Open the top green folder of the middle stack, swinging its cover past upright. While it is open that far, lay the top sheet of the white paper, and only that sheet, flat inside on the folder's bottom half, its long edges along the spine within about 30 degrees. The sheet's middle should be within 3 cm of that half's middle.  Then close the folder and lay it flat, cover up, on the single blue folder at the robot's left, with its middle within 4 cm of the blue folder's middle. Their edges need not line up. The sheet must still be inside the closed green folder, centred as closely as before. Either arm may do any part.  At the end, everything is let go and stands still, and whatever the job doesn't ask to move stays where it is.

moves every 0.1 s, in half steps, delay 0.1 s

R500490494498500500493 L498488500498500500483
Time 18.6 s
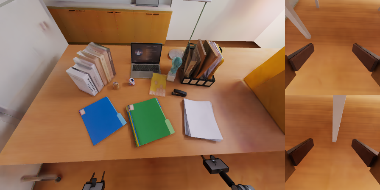C557 R655756264495569572600499508074e670716127 L426765228496568573600498508074e428718089 E500532

R501478488496502500493 L498476498494502500484
R503474488494502500500 L498472500494502500493
R501474488494500500500 L496472502496500502500
R501472488496502500500 L496472500496502502500
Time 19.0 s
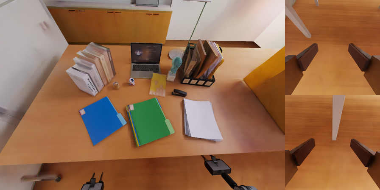C557 R655752261495572569600499507068e670715127 L426761227496571570600498507058e426718091 E500532

R503474486496502500500 L498472500494502500500
R501474488494502502500 L496472500
R501476488494502502500 L498472502496502500500
R501474490496500500492 L498472500494502502484
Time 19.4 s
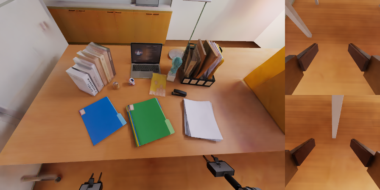C557 R656747258496575565600500506068e670715129 L425755227497574567600498506058e423718094 E500532

R503474488496500500492 L496470502494502502484
R503474488494502500500 L498472500496502500493
R501474488494502500500 L498472500496500500500
R501472488496502500500 L496472500494500500500
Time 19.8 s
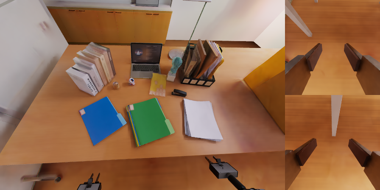C557 R656741255497578562600500505062e670714131 L425750226498577564600499505042e421717098 E500532

R503474488496502500500 L496470502494502500500
R503474488494502500500 L496470502496502502500
R501476488 L498472500496502502500
R501474490496500500491 L498474500494502500484
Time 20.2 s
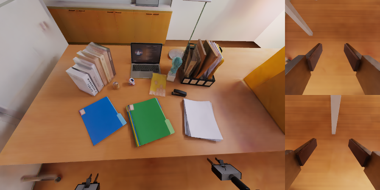C557 R657736252498581559600500504061e670714133 L424744226498580560600499504042e419716103 E500532

R503474488494502500491 L498472502496502500484
R503472490496502500500 L496470502496500502493
R501472490494500500500 L496472500494500502500
R501472490494502500500 L498472500494502500500
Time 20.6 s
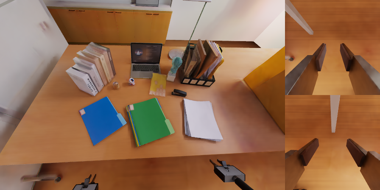C557 R657731249498584555600500503054e670713137 L423738226498582557600500504026e417715108 E500532

R501472490496502500500 L498472500
R501474488496502502500 L496470502496502500500
R503474490496502502500 L496472500494502500500e506494531
R503474492494500500492 L498472502496500502484e510494529
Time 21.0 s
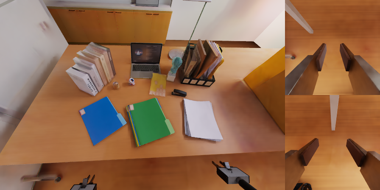C557 R658726246499586551600500502053e670711141 L423733225499585553600500502026e416713114 E500532

R501472492494500500492 L500472502496500500484
R500470494496502500500 L498472500494502500493
R500472494496502500500 L496470500494502500500
R501472492494502500500 L498470502496502500500
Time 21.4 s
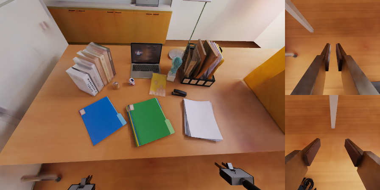C557 R658721244499588548600500501047e670710145 L423728225500587550600499502010e416711119 E500532

R503472492494502500500 L498472502496500502500e510490531
R502470494496502500500 L498472500494500502500e514490533
R500472494496502500500 L500472500494502500500
R500472494 L498472502496502500490
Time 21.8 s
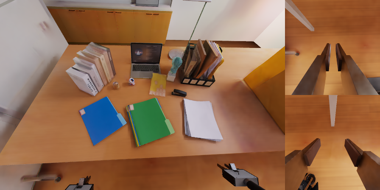C557 R658715242500590543600500500047e670707151 L422722225500589545600500501009e417709126 E500532

R500472496 L498472502498500500490
R502472496 L498472502498500500500
R502470496 L498472500
R500470496498500500500 L498470500496500500500e514490529
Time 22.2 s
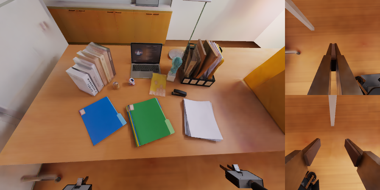C557 R658709241500590543600500500047e670705155 L422716225500590544600500500000e417707132 E500532

R500470496 L498470500e518488531
R500470496 L500470502498502500500
R500472496 L498474502
R500472498 L498474502
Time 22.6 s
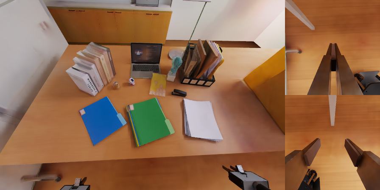C557 R658704239500591542600500500047e671703159 L422711224500591541600500500000e419704137 E500532

R500472500 L498472500e514488525
R500470500 L498472500e518488525
R500470500 L500472502
R500470500 L500472502
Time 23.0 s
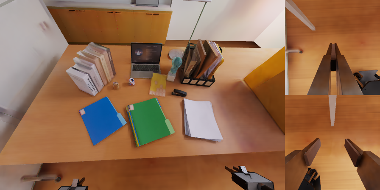C557 R658698239500591542600500500047e671699163 L421705224500591541600500499000e420702141 E500532

R500470498 L500472502
R500470498 L500472500
R502472500 L498472500e516486525
R502472502 L498472502e520486526
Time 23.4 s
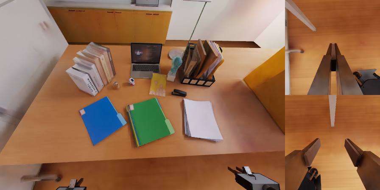C557 R658692238500591542600500500047e671696167 L421699224500591541600500499000e421700145 E500532

R500470502 L502472502
R500470502 L500472500
R500470500 L500472502
R500470500 L500472502
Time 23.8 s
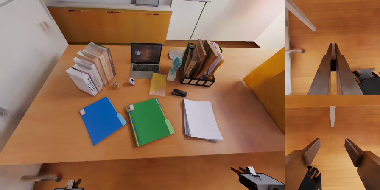C557 R658686238500591542600500500046e671693172 L421693224500591541600500499000e423697150 E500532

R500470502e510478521 L500472500e518482525
R500470502e512478521 L500472500e522482528
R502472502 L502472502
R498472504 L500472502
